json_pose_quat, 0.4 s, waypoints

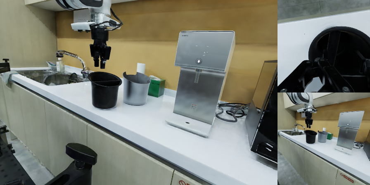R 507 27 215, 4 3 -100, 14 99 4, 50. Camera 64 -502 290, 80 53 -27, 57 -81 10
{"arm": {"position": [0.507, 0.027, 0.215], "rotation": [0.021, 0.071, 0.997, 0.017], "gripper": 0.050}}

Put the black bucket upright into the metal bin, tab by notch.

{"arm": {"position": [0.548, 0.011, 0.203], "rotation": [0.050, 0.141, 0.988, 0.038]}}
